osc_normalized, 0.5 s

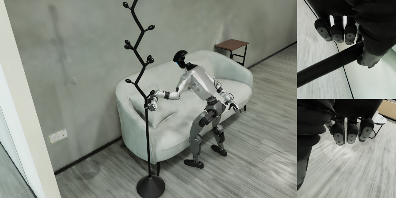R -364 -214 573, 17 -2 -99, 99 3 17, 91, tips -27 -51 133, -35 -166 122, -3 -86 83, 11 -90 81, 23 -97 75. L 129 598 918, 54 84 -2, -84 54 2, 11, tips 6 87 131, 7 113 133, 9 90 84, 21 93 81, 32 98 73. Camera -759 1975 1915, 46 -74 -49, -86 -51 -3

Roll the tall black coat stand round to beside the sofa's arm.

[0.000, 0.000, 0.000, 0.000, 0.000, 0.000, -1.00, 0.000, 0.000, 0.000, 0.000, 0.000, 0.000, 0.000, 0.000, 0.000, 0.000, 0.000, 0.000, 0.000, 0.000, 0.000, -0.042, -0.029, 0.000, -0.001, -0.011, -0.020, 1.00, 0.000, 0.000, 0.000, 0.000, 0.000, 0.000, 0.000, 0.000, 0.000, 0.000, 0.000, 0.000, 0.000, 0.000, 0.000]
